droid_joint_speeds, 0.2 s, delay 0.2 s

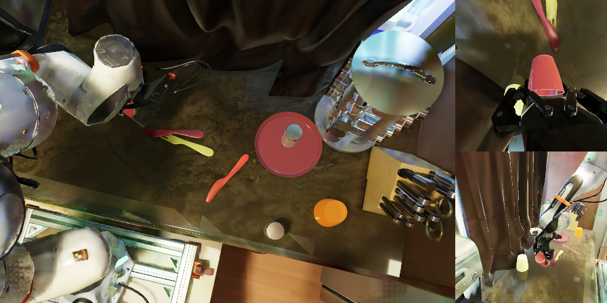R joints 29 2 -29 -153 27 154 -92, 419 21 59, 2 20 -98, -93 36 5, 75. Camera 146 -314 1024, 20 4 -98, 22 -98 0

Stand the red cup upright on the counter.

[-0.01, 0.01, -0.05, -0.03, 0.83, -0.24, -0.77, 0.60]
